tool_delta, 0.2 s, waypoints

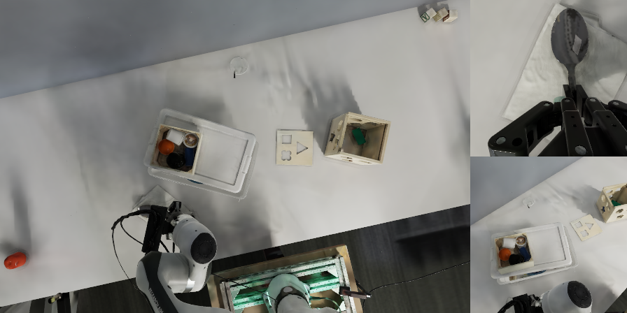R -250 932 -172, -49 87 8, 17 1 98, 10. Camera 963, -1 100 4, 100 1 0

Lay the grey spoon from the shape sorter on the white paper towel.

R505501512501500496490
